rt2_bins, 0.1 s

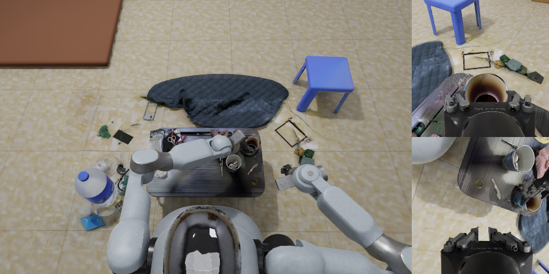R 352 -343 455, 35 -1 -94, 88 34 32, 19. L 566 -242 320, 36 -61 -71, -86 -50 0, 74. Camera -16 -11 1585, 44 1 -90, 1 -100 -1

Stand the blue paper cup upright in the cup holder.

0 128 128 128 128 128 128 206 128 128 126 128 128 128 83
